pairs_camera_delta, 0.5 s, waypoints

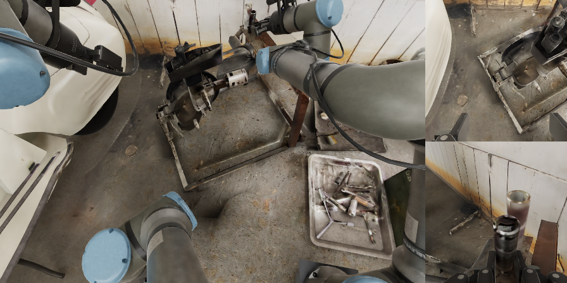R 156 -440 827, -54 -30 79, 75 -60 28, 24. L -256 -164 507, 15 4 99, 99 8 -15, 88. Camera 944, -7 -49 -87

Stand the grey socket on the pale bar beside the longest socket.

R: position x=+0 y=+2 z=+2 grip=-23
